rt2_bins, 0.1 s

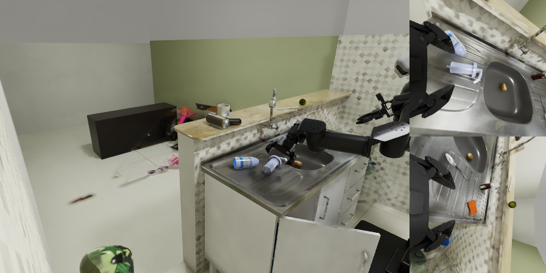R 378 -339 827, 79 22 -57, 27 -96 0, 92. L 444 527 782, 51 -34 -79, -85 -33 -41, 92. Camera -187 1546 1346, 72 -60 -36, -64 -77 0

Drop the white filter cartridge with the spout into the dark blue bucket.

0 128 128 128 128 128 128 0 130 126 124 128 128 128 0
